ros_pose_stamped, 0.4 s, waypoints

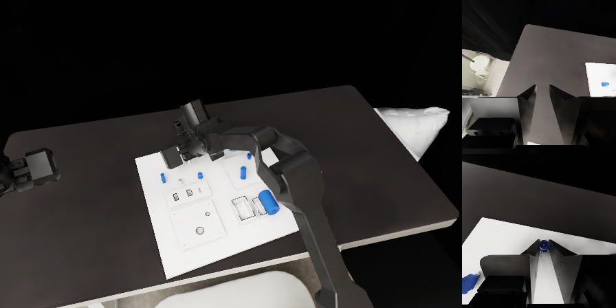R 560 -38 32, 66 25 -71, 35 -94 0, 12. L 370 318 201, 58 12 -81, 21 -98 1, 22. Camera -122 -4 708, 67 -16 -72, -23 -97 0
right_pose: {position: {x: 0.5600, y: -0.0383, z: 0.0316}, orientation: {x: -0.910, y: -0.163, z: -0.375, w: 0.068}}
right_gripper: {position: 0.0118}
left_pose: {position: {x: 0.3703, y: 0.3183, z: 0.2010}, orientation: {x: -0.945, y: -0.104, z: -0.308, w: 0.030}}
left_gripper: {position: 0.0217}

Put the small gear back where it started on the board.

right_pose: {position: {x: 0.5596, y: -0.0384, z: 0.0632}, orientation: {x: -0.910, y: -0.163, z: -0.375, w: 0.067}}
right_gripper: {position: 0.0058}
left_pose: {position: {x: 0.3704, y: 0.3185, z: 0.2009}, orientation: {x: -0.945, y: -0.104, z: -0.308, w: 0.031}}
left_gripper: {position: 0.0220}
